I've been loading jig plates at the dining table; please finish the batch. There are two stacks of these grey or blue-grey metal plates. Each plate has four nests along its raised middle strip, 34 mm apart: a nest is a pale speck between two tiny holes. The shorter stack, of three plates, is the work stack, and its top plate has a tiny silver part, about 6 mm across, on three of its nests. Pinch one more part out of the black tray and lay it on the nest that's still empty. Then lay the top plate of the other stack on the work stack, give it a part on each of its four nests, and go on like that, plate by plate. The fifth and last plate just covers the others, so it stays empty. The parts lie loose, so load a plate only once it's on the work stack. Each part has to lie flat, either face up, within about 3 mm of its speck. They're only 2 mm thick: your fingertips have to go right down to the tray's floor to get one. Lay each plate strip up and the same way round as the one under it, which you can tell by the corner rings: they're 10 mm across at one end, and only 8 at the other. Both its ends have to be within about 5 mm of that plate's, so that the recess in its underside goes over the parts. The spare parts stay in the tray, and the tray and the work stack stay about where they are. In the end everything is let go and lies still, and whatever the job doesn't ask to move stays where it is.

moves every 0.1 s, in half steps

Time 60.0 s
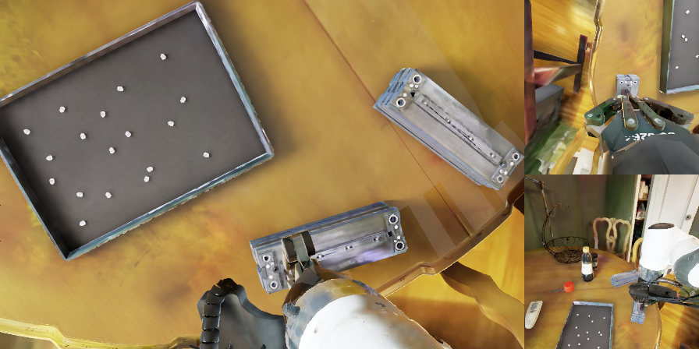C600 R533654206500600499473501596005e550498139

R497500514
R496502506
R496502500
hold
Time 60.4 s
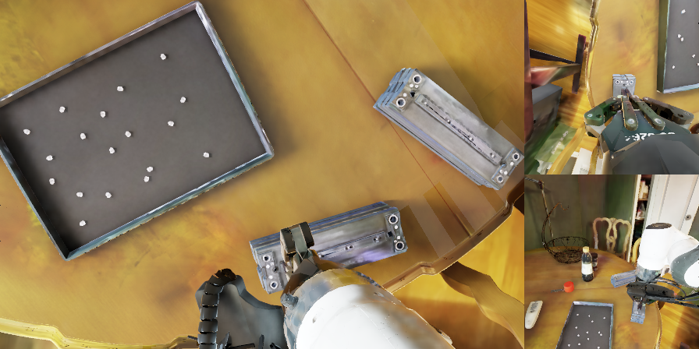C600 R532654207499600500472500596005e550499140

hold
hold
hold
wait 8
R500498500500502500518
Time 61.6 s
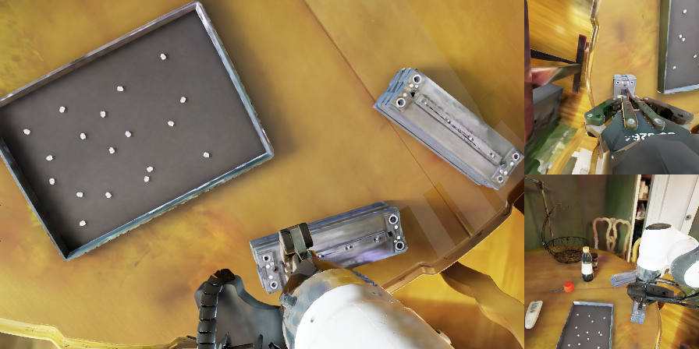C600 R532655207500600499472501596005e550499140

R500498500500502500518
R500498500500500500516
R500496500500500500506
hold
